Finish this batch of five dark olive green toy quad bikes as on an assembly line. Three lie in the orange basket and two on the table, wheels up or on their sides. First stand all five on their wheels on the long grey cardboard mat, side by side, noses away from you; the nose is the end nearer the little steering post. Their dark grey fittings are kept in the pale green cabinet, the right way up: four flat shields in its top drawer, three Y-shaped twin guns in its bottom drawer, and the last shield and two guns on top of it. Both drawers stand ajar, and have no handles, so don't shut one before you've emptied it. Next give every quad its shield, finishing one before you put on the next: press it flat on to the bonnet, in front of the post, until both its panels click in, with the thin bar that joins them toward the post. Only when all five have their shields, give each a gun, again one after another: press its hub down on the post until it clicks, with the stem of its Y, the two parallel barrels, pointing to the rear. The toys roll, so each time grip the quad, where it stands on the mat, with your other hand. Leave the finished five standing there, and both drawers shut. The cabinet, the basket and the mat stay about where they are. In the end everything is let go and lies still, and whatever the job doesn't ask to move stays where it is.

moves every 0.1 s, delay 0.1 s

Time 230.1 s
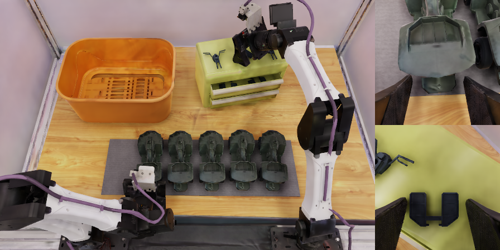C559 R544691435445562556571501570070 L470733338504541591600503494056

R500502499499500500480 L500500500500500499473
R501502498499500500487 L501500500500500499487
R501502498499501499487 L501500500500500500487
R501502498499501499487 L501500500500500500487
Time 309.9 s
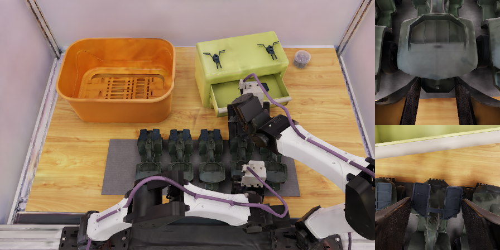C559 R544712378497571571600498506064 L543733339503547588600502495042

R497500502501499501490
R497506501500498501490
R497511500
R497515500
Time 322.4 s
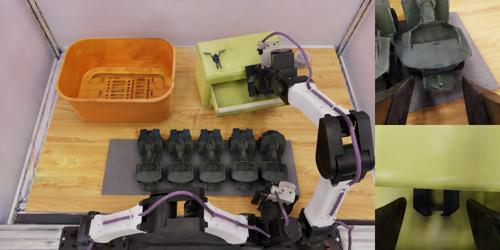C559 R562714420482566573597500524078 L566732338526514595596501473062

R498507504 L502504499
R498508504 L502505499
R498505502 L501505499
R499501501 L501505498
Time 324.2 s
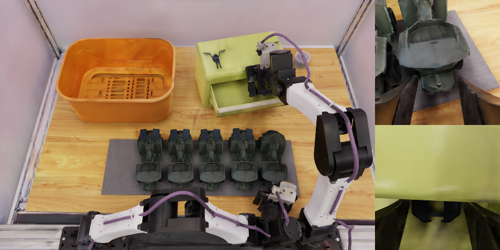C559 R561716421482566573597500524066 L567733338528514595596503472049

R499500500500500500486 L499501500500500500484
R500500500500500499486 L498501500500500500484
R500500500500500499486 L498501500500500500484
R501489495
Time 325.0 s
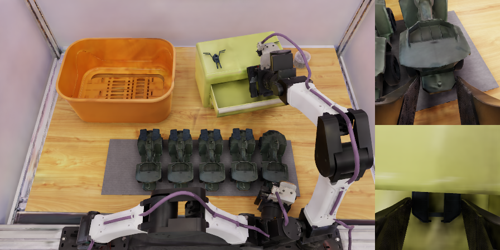C559 R562714418482569570597501524063 L567733338528514595596502471046

R504440482502500501490
R506446481499499503490
R506455478494498505490
R510467472488497508490
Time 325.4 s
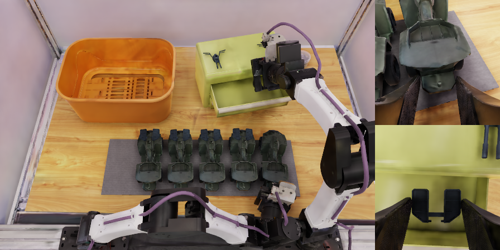C559 R563700415481568571597502524063 L567733338528514595596502471045

R512475466483496511490
R512484455482497511490
R510492446483498511490
R504498450486498508490
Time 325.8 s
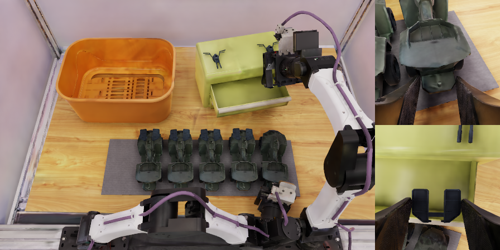C559 R568696408474575561596514523063 L567733338528514595596502471045

R502501449492500505490
R504506449496502502490
R506512448498504501490
R507511453503507498490
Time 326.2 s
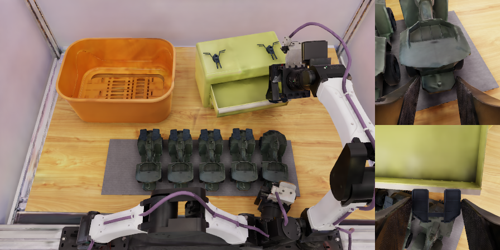C559 R569700392472580554596519521063 L567733338528514595596502471045

R507509463508509495490
R507509471510510493490
R504508479513512491490
R501506487514513490490
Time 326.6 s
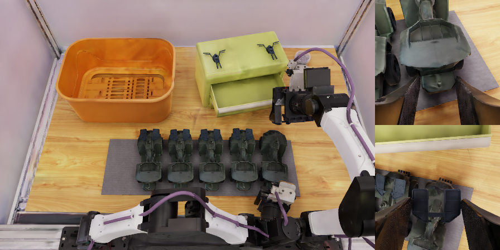C559 R571705380480578559598515514063 L567733338528514595596502472045

R502506490513514490490
R501502498514516491490
R502500504514517492490
R502498506512516493490
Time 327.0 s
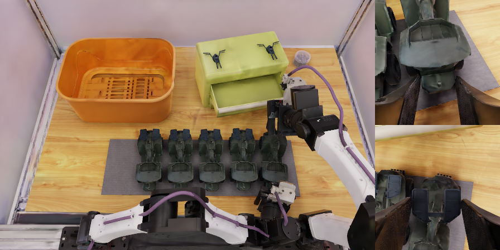C559 R569709376492573567600505506063 L566733338528514595596502472045

R503498508510513495490
R505498508508511496490 L501499500500500500486
R505502506507509496490 L501499500500500500486
R503505505505508496490 L501499500500500500486
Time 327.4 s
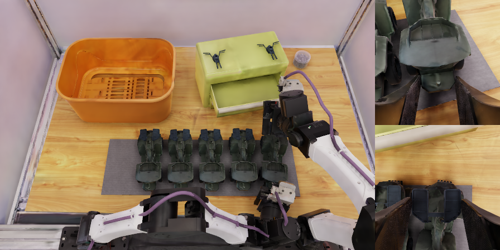C559 R568709378501569573600502497063 L566733338528514595596502472043

R502506503504506497490
R503504503503505497490
R504502501502504498490
R503501501502503498490
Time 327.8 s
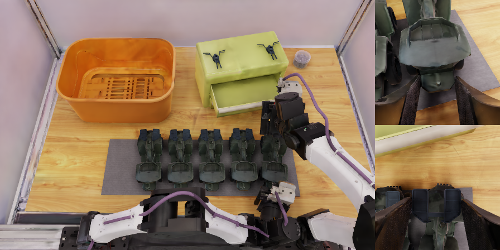C559 R568710379504567574600501494063 L566733338528514595596502472043

R503501500501502498490
R503502500501502498490
R502502499
R502502499
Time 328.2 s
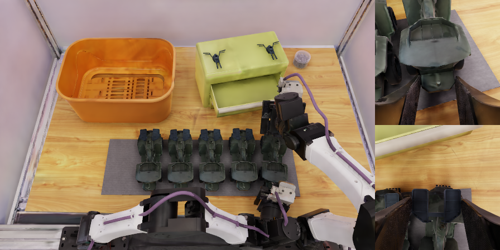C559 R569710379506566575600500492063 L566733338528514595596502472043

hold
hold
hold
hold
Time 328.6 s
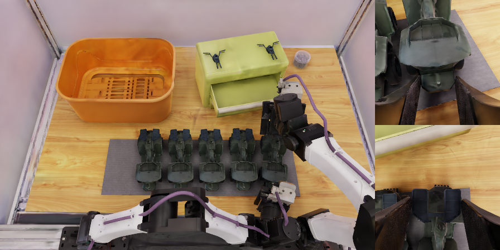C559 R569711379507566575600500491063 L566733338528514595596503472043

hold
R502503499500502500490
R505506499500504500490
R507509498500505500490
R507509499500506500490
R506509500500505500490
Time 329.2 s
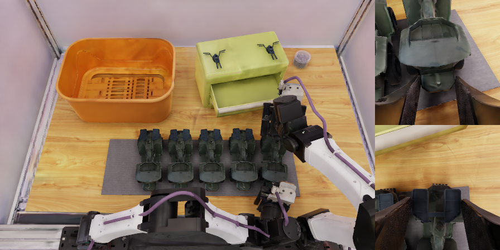C559 R570713378509567574599499488063 L566733338528514595596503472043

R505509501501504500490
R503507501
R503507501
R501506502
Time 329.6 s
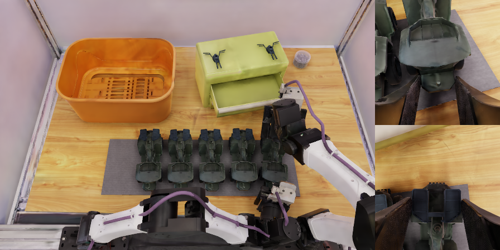C559 R571716378511566574599499486063 L566733338528514595596503472043

R501505502
R501503502
R501501502
hold
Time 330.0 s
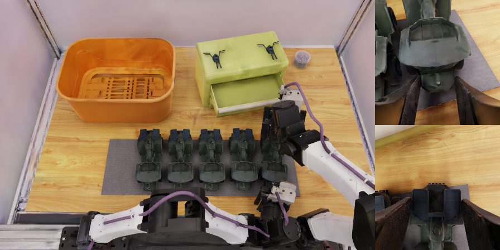C559 R571717378512566574599499485063 L566733338528514595596503472043

hold
hold
hold
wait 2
R500503500
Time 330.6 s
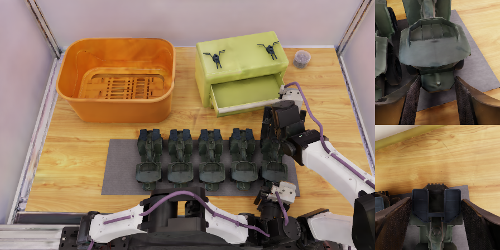C559 R571717378512566574599499485063 L566733338527514595596503472043

R500505501
R499505500
R499503500
hold
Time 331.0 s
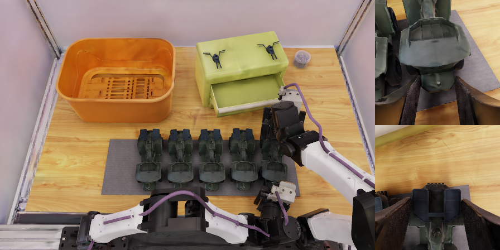C559 R571718378512566574599499485063 L566733338527514595596503472043

hold
hold
R500504500
R500507500
R500508500
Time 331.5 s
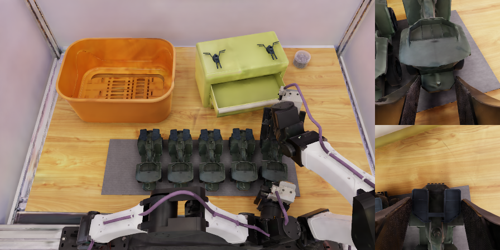C559 R571719379512565575599499485063 L566733338527514595596503472043

R499510499
R499513498
R499514497
R500514496496500500490 L500501498
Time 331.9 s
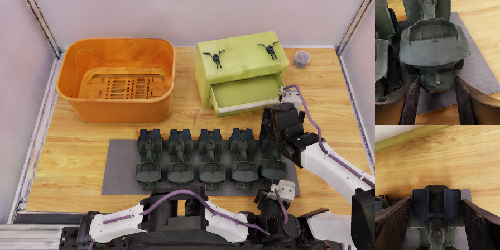C559 R571719380512563577599500485063 L566733339527514595596502473043

R501514494495500500490 L500501497
R501514493495500500490 L500501496
R501514492494500500490 L500501495
R500514492494500500490 L500501495
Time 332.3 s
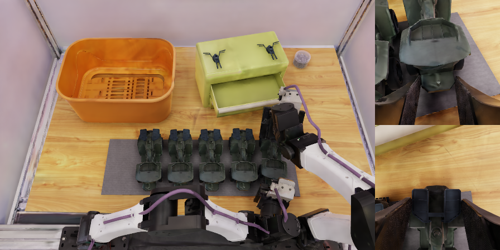C559 R571719380512562577599500485063 L566733340527514595596502473043

R500514492494500499490 L500501495
R500514492494500500490 L500501496
R501514492494500500490 L500501496
R502514492494500500490 L500501496
R501514492494500499490 L500501496
R500514492494500499490 L500501496
R500514492494500500490 L500501496
R501514492494500500490 L500501496
R502514492494500499490 L500501497
R501514492494500499490 L500501497
R500514492494500500490 L500501497
R501514492500500499490 L500501497
R501514491506500498490 L500501497
R501514492506500497490 L500501497
R502514492502501497490 L500501497
R502513494497501498490
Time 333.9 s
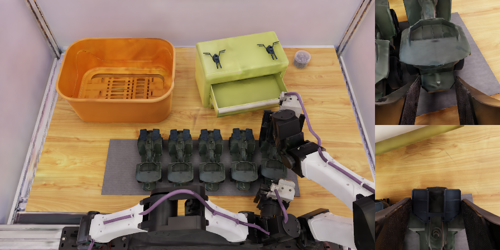C559 R571719380511555583599501486063 L566732339526514595596502473043

R502513494496501499490
R502513494495501499490
R502513494495501499490
R502513494495501499490
R502513494495501499490
R502513494495501499490
R502513494495501499490
R502513494495501499490
R502513494495501499490
R502513494495501499490
R502513494495501499490
R502513494495501499490
R502513494495501499490
R502513494495501499490
R502513494495501499490
R502513494495501499490
R502513494495501499490
R502513494495501499490
R502514495490501500490
R502516495485501500490
R502517495479501501490
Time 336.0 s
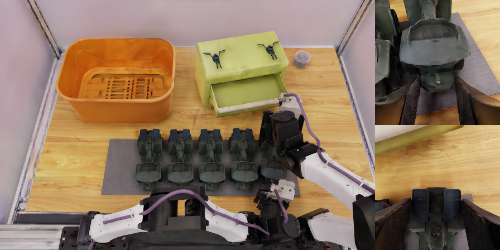C559 R571719380512556582599500486063 L566732339526514596596502473043

R501515495477500503490
R500514495481500504490
R500513493486500503490
R500512493491500501490 L501502498
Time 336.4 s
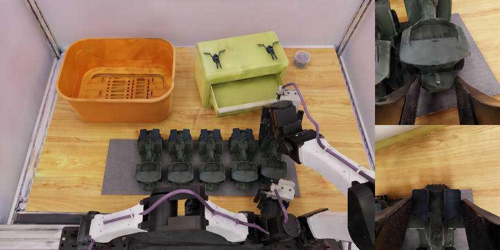C559 R571721380511567573599499485063 L566732340526514596596502474043

R500512493492500501490 L500502498
R500512493493500501490 L501502498
R500512493493500501490 L500502498
R501512493493500501490 L500502498
R500512493493500501490 L500502498
R500512493493500501490 L500502498
R500512493493500501490 L500502498
R501512493493500501490 L500502498
R500512493493500501490 L501502498
R500512493493500501490 L500502498
R500512493493500501490 L500502498
R500512493493500501490 L500502498
R500512493493500501490 L501502498
R500512493493500501490 L500502498
R500512493493500501490 L500502498
R500512493493500501490 L501502498
R500512493493500501490 L501502498
R501512493493500501490 L500502498
R501506493493500501490 L501502498
R500499493493500501490 L501502498
R500499493493500501520 L500502498
R501500493493500501520 L501502499
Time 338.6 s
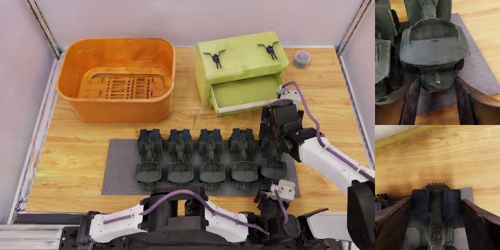C559 R571721379511569571599500485065 L566732338526513596596503474043

R501500496495500500517 L500502502
R500497497496500500500 L498501513
R497494500 L498500520499497498490
R497493501 L499500517499498498490
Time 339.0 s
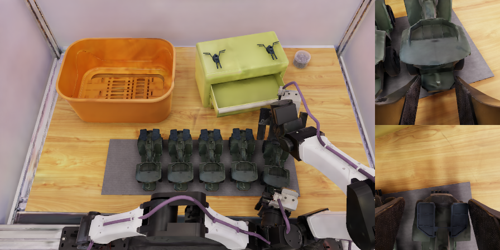C559 R572722378512572569599498484082 L567732334529514595595505470043

R498494501 L499500515499498498490
R498497499 L498500511
R499500498 L498500505
R500490498 L498500500
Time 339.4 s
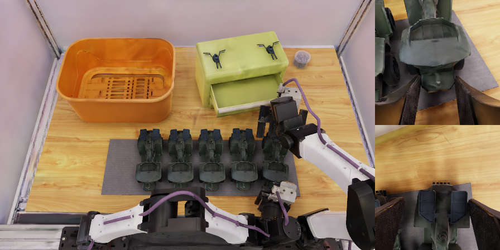C559 R571721379511572568599499485082 L567733338529515595596503471043

R500477499 L498500498
R500466501502499500500 L498500498
R500461501 L498500498
R500464500505496500500 L498500499
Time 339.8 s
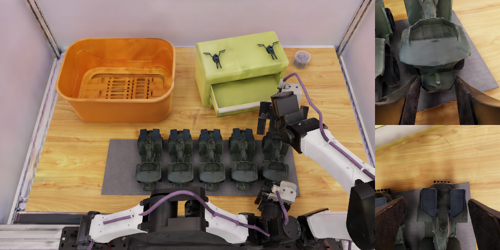C559 R571714380511573568599500485082 L567733338529515595596503471043

R498466501507493500500 L497500500
R495472506510488500500 L497500500501499500522
R492475513513485499500 L498500500501499500522
R489479522517482499460 L498500500501499500519
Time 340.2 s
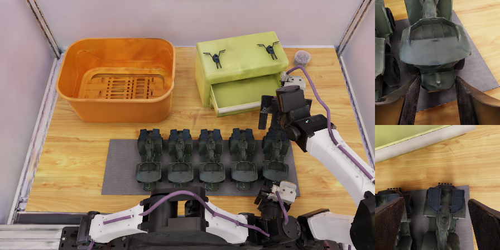C559 R569707380506570572600502490082 L566733338529515595596503471053

R485482530520479499460 L501495501
R484491533521478499465 L500490496
R483497533521477498492 L498486490
R486503528519482498495 L496483486499499498500
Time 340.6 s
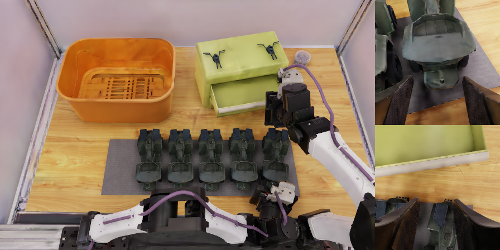C559 R566704387490558581599503510037 L565734338528515595596505471064

R488507523516488498500 L496479482
R492508518512493499500 L495477483495502498500
R495508516508495499500 L495472488493504497500
R496505519506497499500 L497472493494504496500
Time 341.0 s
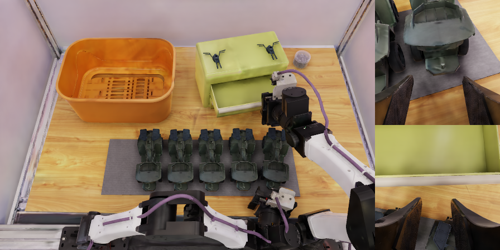C559 R563708392484552584598502518037 L563734334528518594595508470064

R496504522505497498500 L500478496495504496500
R496500528505498498500 L503485496496503496500
R495493535506498499500 L503491497497502497500
R494485541508499499500 L503490497497502497500
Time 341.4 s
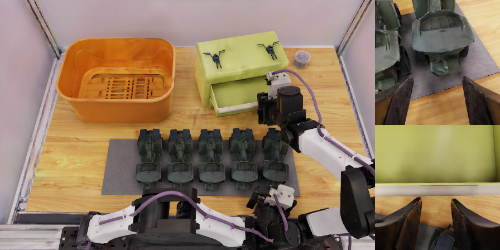C559 R562713397483555582598502519037 L562731333530520593595506469064

R494483543508499499500 L503489498498502496500
R494483544508499499500 L504488498498501496500
R494484543508499500500 L503487499499501496500
R497484533508499500500 L503490499499500497500
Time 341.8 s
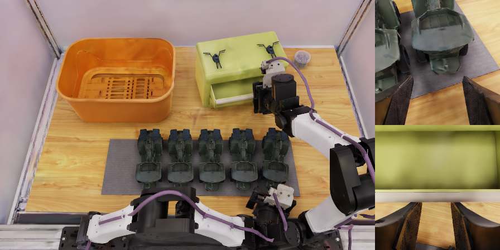C559 R559713408483555581598502519037 L563730333531521593594504467064

R497485529508499500500 L503494500
R498485526508499499500 L502499500
R498485527508499499500
R498485525507499499500
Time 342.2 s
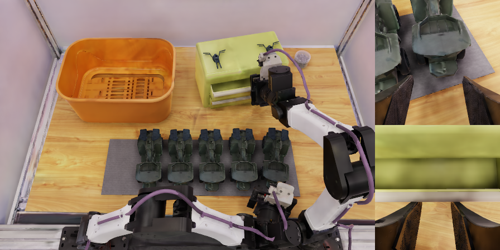C559 R558713414483555582598502519037 L563728332531522592594503467064

R499486522507499499500 L502500500
R499486520507499499500 L502500500
R500488516506499499500
R500489515506499499500
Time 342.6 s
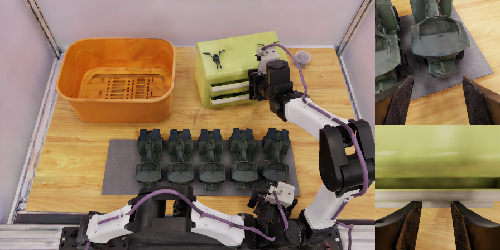C559 R557712418483554582598502519037 L563727332532521592594502467064

R500488515506499499500 L500502500
R500489516506499499500 L500503500
R500489515506499499500 L499503500
R501489512506499499500 L499503500
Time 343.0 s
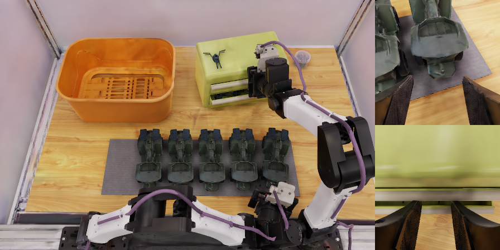C559 R557712420483553583598502519037 L564727332532521592594502467064

R501489510506499499500 L499503500
R501489509506499499500 L499503500
R501490509506499499500 L499503500
R501489509506499499500 L499503500
R501489509506499499500 L499503500
R501490508505500499500 L499503500
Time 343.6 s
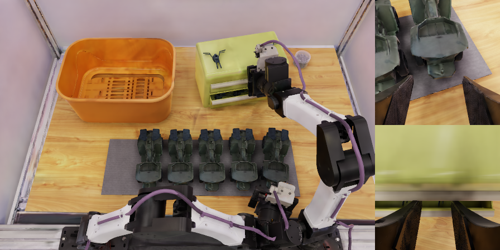C559 R557712421483553583598501520037 L564727332532521592594502467064

R501491507505500500500 L499503500
R500492505504500500500 L499503500
R500495503 L499503500
R500497502 L499503500
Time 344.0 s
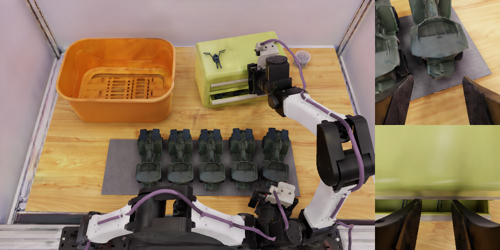C559 R557710422483551584598500520037 L564727332532521592594502467064

R500497502 L499503500
R500497502 L499503500
R500497502 L499503500
R500497502 L499502500
R500497501
R499498501
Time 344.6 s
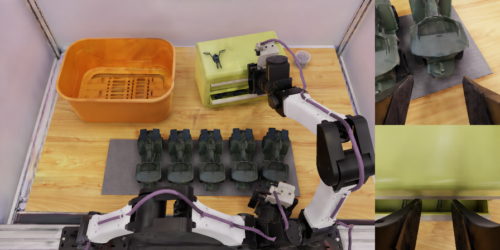C559 R557710422483550585598500520037 L564728332532521592594503467064

hold
hold
R502494489 L487496497501502500500
R503490478500499500500 L475493493500504500500
R504488471499496498500 L476492494500504500500
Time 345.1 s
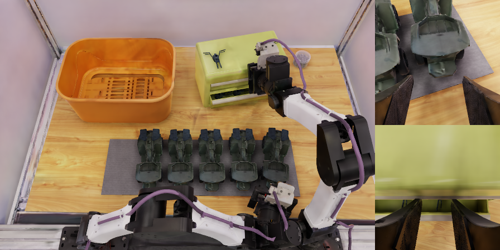C559 R557709422482549585598500520037 L560732332531522592594506467064

R504487466497492496500 L490478494500503496500
R503494468492486492500 L507467496500503491500
R502509470487481488500 L507471497500502492500
R501522469482478485500 L505476498500502494500
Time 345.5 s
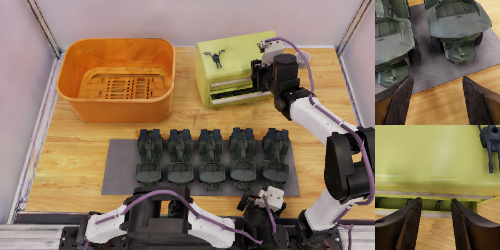C559 R558700419477544587596495528037 L556732331532522592594506466064

R499521469482475484500 L503478498500502496500
R497518469483473484500 L503480498500502496500
R497520468483472484500 L502486498499502497500
R498523466483472484500 L501496498
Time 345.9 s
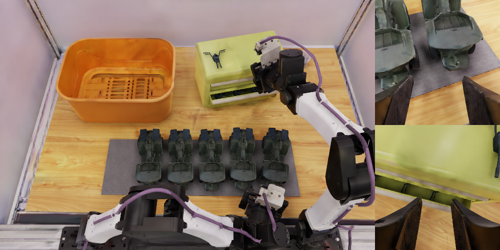C559 R558698416466552578586483549037 L557725331534520592594501465064

R498525465483472484500 L500505499
R497529464482472483500 L499508499
R497531463482472483500 L500506500
R497531463483472483500 L499506500
